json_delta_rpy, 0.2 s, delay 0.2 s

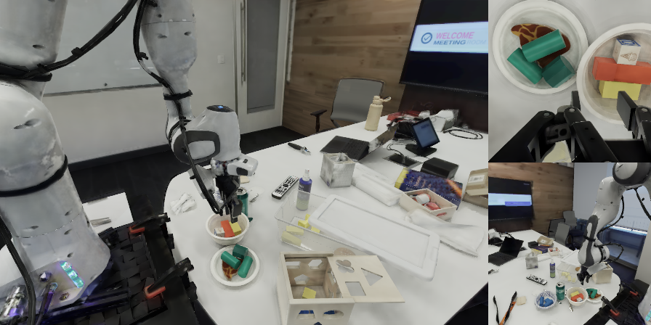R 407 32 142, 4 -3 -100, 11 99 -2, 42. Camera 133 -493 636, 46 76 -46, 85 -52 0

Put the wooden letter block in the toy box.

{"arm": {"position": {"x": -4.0, "y": 13.2, "z": -5.9}, "rotation": {"roll": -0.1, "pitch": 0.3, "yaw": -0.7}}}
